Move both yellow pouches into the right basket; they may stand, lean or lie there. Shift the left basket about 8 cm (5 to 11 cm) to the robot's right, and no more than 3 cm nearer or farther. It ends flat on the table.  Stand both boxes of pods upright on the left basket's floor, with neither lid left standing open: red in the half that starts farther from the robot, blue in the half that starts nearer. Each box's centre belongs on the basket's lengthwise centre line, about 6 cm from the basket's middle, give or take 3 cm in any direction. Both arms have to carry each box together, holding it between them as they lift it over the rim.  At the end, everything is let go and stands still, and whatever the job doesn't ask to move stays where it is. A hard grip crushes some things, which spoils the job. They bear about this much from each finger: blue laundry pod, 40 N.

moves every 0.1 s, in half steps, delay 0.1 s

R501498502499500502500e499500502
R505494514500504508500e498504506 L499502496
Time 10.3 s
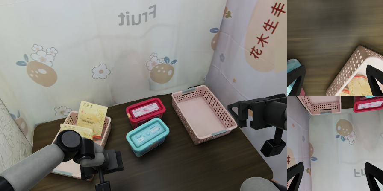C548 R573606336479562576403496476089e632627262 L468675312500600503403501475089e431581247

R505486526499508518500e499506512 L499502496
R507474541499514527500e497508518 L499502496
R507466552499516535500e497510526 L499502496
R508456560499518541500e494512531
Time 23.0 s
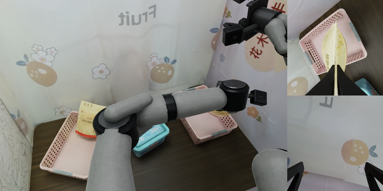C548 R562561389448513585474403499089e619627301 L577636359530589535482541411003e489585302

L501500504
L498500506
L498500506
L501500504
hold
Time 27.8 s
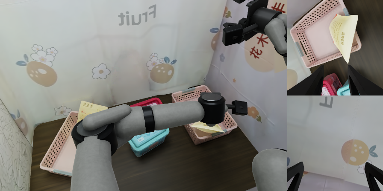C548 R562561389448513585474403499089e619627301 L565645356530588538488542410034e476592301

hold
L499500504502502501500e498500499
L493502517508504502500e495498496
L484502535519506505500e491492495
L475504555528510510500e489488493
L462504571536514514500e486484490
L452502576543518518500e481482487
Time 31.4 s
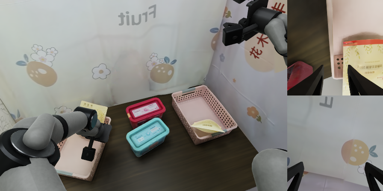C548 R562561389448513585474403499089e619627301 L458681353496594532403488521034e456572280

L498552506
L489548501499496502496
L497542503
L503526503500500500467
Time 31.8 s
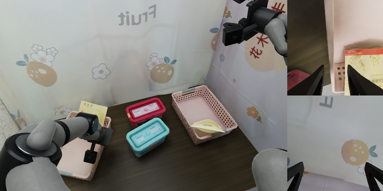C548 R562561389448513585474403499089e619627301 L457689353495595532403489519032e454578282

L501512502500502500470
L499504502500500500484
L497502503501500502494
L498502501499500502494
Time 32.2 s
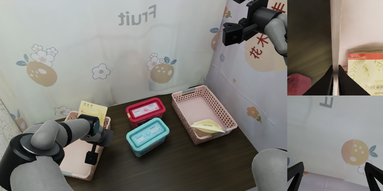C548 R562561389448513585474403499089e619627301 L457691353495595532403489520007e455580283

L499502502500500500494
L506502510500494500494
L515502514500486500494
L521502520500482500494
L528502520500484500494
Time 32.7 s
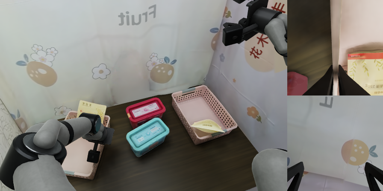C548 R562561389448513585474403499089e619627301 L458691356492595532402488512007e456581284

L525502521500484500494
L526502519500484500494
L526502519499484498494
L524502519499484498494
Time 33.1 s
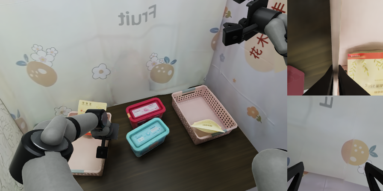C548 R562561389448513585474403499089e619627301 L462691361488594531401487501007e458583287

L524502519499482498494
L524502517498482499494
L524502517500484500494
L524502517500484500494
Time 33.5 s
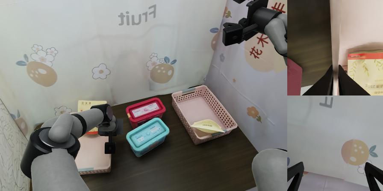C548 R562561389448513585474403499089e619627301 L466691364485594529401488489007e460585289

L524502517499484498494
L526502519499484498494
L524502519499484498494
L522502516500484500494
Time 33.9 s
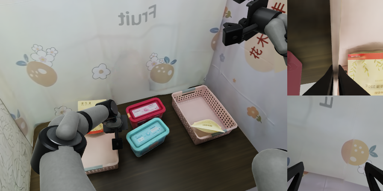C548 R562561389448513585474403499089e619627301 L469691368482595527403488479007e462587291

L516502509500492500526
L510502503501498498526
L506502500501500498521
hold
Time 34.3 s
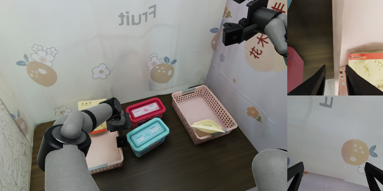C548 R562561389448513585474403499089e619627301 L471691370481594527404487474031e463588293

L504502499
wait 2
L505480497
L505460495
L506438493500500500515
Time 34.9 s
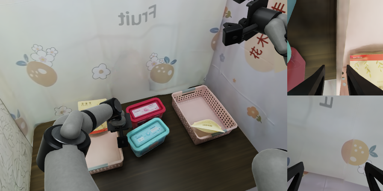C548 R562561389448513585474403499089e619627301 L473689369483595526404489475031e463586292

L497424495499498502515
L500430492499500502527
L502436494501500502519
L504444493499500502528
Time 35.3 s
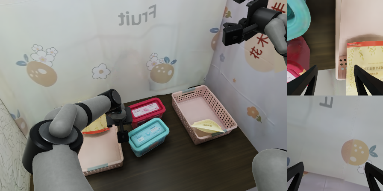C548 R562561389448513585474403499089e619627301 L474676368482595527404489474062e462578288

L502448492499500502519
L501458496500500500519
L501466496500500500510
L499480496500500500506
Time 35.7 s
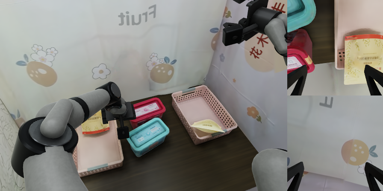C548 R562561389448513585474403499089e619627301 L474669367482595527404489474088e462573286

L501490496
hold
hold
hold
hold
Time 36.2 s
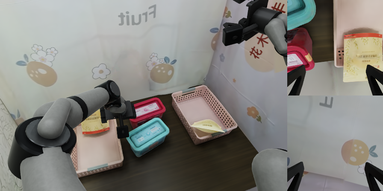C548 R562561389448513585474403499089e619627301 L474668366482595527404489474089e462572285

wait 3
L502498509502498499500e499504502
L509492529508488494500e496510505
L513482559516476488500e493520511
L505476580522462481500e488532513
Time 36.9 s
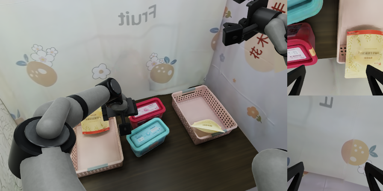C548 R562561389448513585474403499089e619627301 L477664372484594531406495467089e461574286

L490472591525450476500e484540514
L471472590523438469500e481546516
L441478579518428465500e480552513
L417492562510420463500e478556513
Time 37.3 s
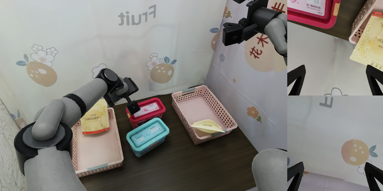C548 R562561389448513585474403499089e619627301 L474655392489590542428522434089e458581289

L400510539502416461500e477558510
L392530516495418459500e478558506
L393546496490424460500e479556502
L402556480486430461500e481550501
